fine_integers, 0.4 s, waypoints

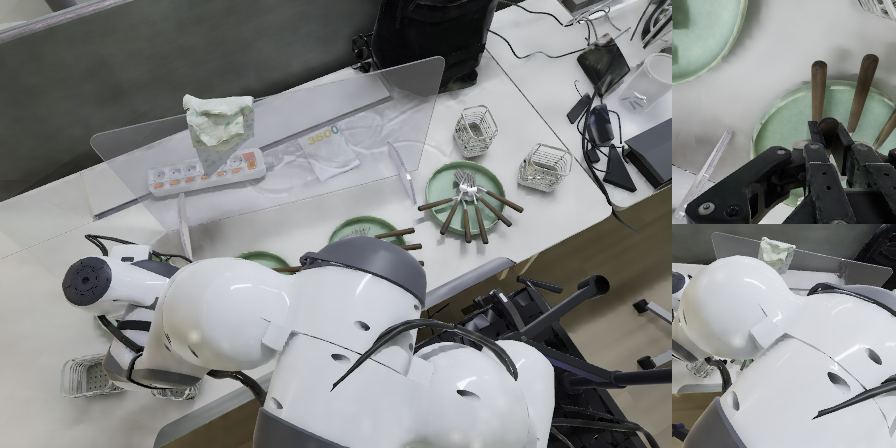R 478 427 133, 15 5 -99, -34 94 0, 14. Camera 138 173 1039, 34 -17 -92, -45 -89 0
47837,42655,13346,-5116,29443,343,1435

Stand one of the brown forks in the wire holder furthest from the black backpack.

45494,48232,18668,1925,32609,129,4
